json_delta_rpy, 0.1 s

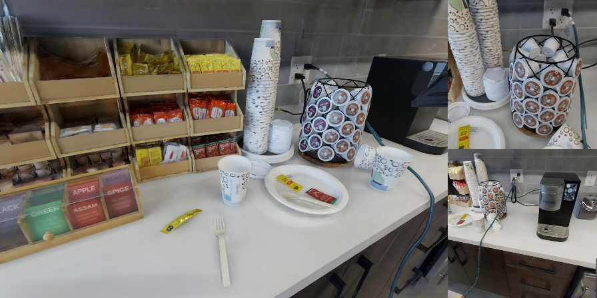R 404 -62 278, 95 -4 -31, -4 -100 0, 56. Camera 180 538 400, 79 -40 -46, -44 -90 2

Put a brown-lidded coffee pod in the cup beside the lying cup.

{"arm": {"position": {"x": 7.9, "y": -7.2, "z": -1.9}, "rotation": {"roll": 0.0, "pitch": -2.3, "yaw": -0.2}, "grip": 0.74}}
